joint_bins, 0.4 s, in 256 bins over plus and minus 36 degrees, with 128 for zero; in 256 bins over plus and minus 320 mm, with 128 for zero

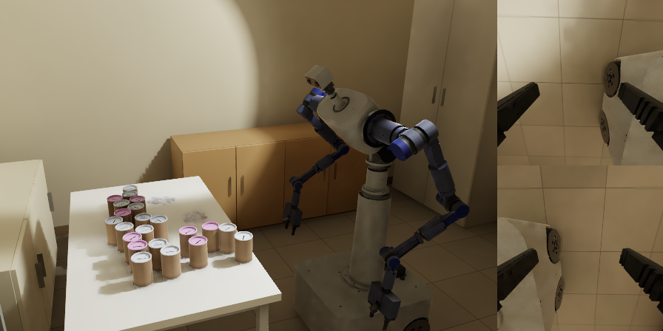R joints -94 78 100 -103 21 47 -9, 231 -419 -315, 16 1 -99, 0 -100 -1, 82. L joints 73 88 -79 -82 8 45 -17, 224 441 -320, 15 1 -99, 1 -100 -1, 82. Base. Camera 1283 1681 949, -33 -88 -34, -94 35 0

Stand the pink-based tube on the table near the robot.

128 128 128 128 128 128 128 254 128 128 128 128 128 128 128 255 134 124 128
